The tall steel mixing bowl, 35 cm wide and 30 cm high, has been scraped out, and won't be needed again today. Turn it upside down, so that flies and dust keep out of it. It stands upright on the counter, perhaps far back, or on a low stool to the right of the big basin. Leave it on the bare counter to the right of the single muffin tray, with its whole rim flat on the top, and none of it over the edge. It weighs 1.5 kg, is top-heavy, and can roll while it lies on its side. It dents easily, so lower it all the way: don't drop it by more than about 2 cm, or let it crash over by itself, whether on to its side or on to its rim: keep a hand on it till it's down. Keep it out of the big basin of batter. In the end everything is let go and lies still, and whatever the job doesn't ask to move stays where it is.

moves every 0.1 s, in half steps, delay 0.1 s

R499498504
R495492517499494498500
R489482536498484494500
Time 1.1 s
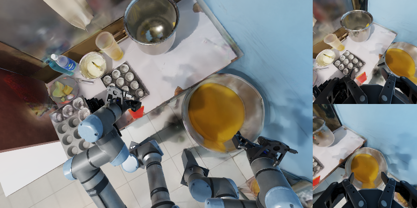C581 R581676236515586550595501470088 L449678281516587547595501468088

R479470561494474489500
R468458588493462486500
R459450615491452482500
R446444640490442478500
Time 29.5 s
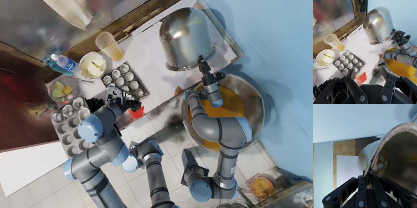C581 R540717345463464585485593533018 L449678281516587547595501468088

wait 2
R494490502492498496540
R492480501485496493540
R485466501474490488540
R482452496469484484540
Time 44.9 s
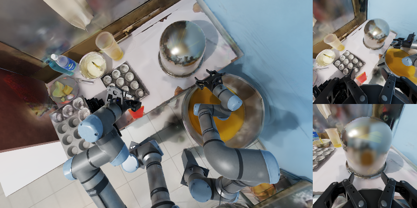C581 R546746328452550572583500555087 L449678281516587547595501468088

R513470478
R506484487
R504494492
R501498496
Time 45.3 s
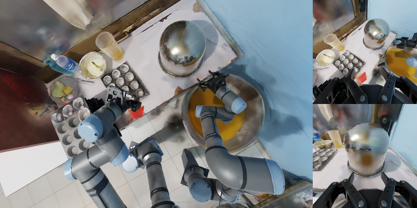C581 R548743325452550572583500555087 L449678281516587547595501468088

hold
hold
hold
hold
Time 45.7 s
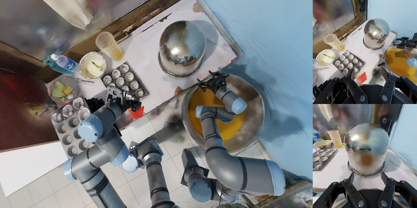C581 R548743325452550572583500555087 L449678281516587547595501468088

hold
hold
hold
hold
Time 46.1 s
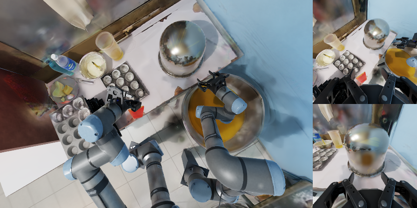C581 R548743325452550572583500555087 L449678281516587547595501468088

hold
hold
hold
hold
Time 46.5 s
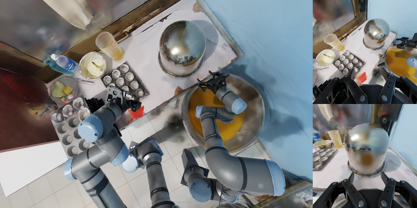C581 R548743325452550572583500555087 L449678281516587547595501468088

done
